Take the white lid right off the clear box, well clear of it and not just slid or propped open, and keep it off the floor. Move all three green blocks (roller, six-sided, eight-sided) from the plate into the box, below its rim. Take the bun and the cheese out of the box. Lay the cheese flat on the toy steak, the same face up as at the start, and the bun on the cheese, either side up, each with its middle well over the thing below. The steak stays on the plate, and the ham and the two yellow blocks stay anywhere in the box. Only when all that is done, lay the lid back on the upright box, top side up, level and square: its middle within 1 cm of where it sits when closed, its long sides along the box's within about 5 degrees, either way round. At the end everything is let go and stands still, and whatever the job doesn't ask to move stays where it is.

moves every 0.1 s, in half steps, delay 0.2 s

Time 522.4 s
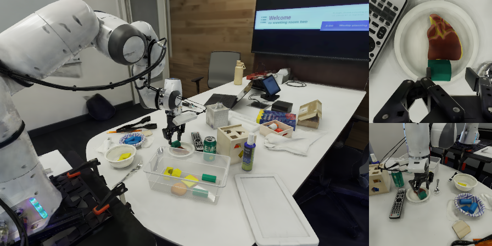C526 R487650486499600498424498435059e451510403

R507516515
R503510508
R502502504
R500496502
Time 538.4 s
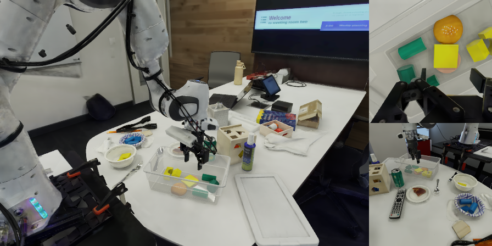C526 R508636417494600493433501574073e450481382

R491498507
R496498506
R502498504
R504500502
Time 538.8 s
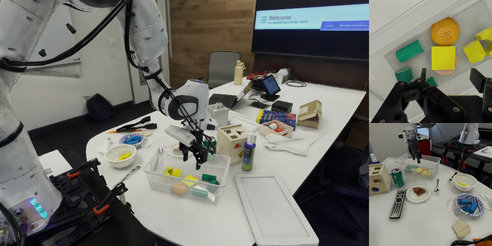C526 R507636418492599493435500576073e449481383

R506502501
R506502501
R504504500
R502504502
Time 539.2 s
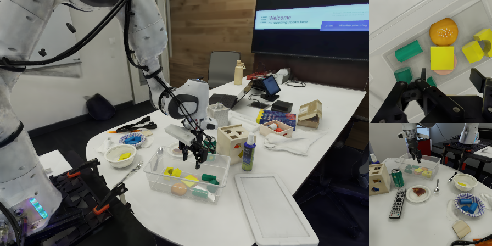C526 R507635418492599493434500575073e449481383

R502504502
R502504502
R500504502
R500504502
R500506500
R500506500
R500504502
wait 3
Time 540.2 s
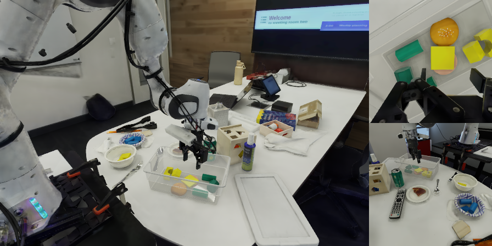C526 R507636418492599493434500575073e449481383

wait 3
R502508502505500492500
R505516506511500487500
R505532506513500485500
R498544504513500487500
R494556499509498491500
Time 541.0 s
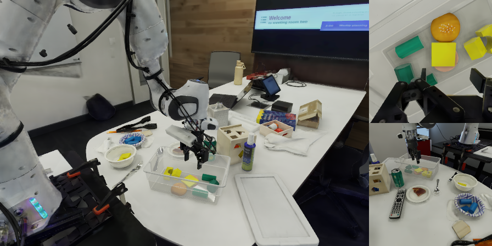C526 R508637419495600495434500575073e450482383

R496562498506498495500
R498546498504500496500
R502542502
R506538504
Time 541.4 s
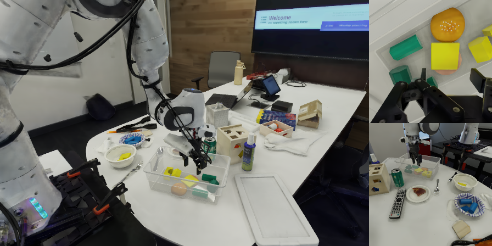C526 R508645419499600498433501575073e452486385

R507536507
R507528507
R508526505
R508522505
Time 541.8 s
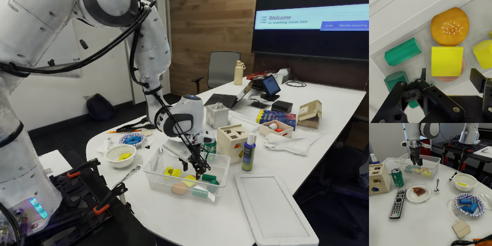C526 R507650418499600498433501574073e454490386

R506522504
R506522504
R506522504
R505522506
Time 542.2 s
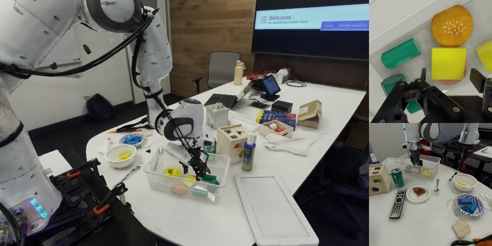C526 R507654418499600498433501574073e456493387

R505516506
R505510506
R506504504
R506500504
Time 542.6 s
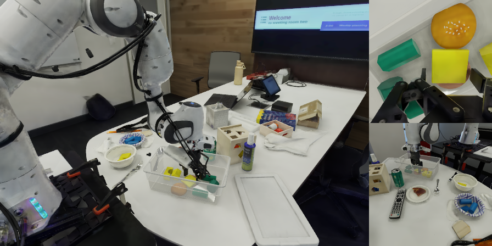C526 R507656418499600498433501574073e457495388

R504500502
hold
hold
hold
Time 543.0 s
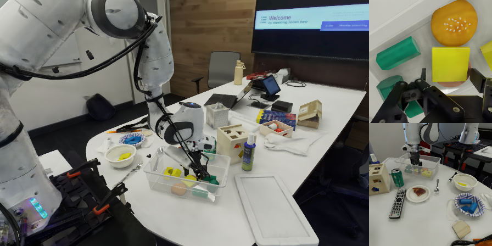C526 R508657419500600499434501575073e457496388

hold
hold
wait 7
R498498500500500500460
R498498500500500500460
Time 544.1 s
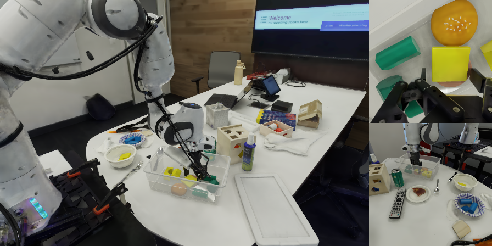C526 R508657419500600500434500575073e457496387

R500498500500500500460
R500498500500500500460
R500498498500500500460
R500498498500500500460
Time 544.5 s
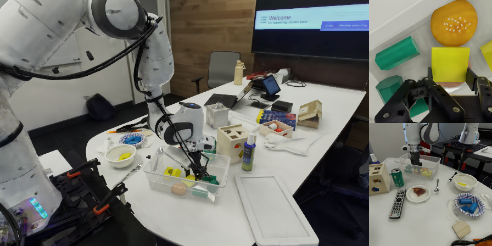C526 R508657419500600500434500575055e457496387

R500498498500500500460
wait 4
R498470500
R498442500
R498398500
R496362500
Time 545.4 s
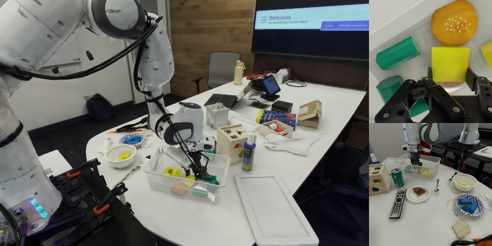C526 R508656419500600500434500575055e457495387

R489340507
R483330517
R475362540
R467398561
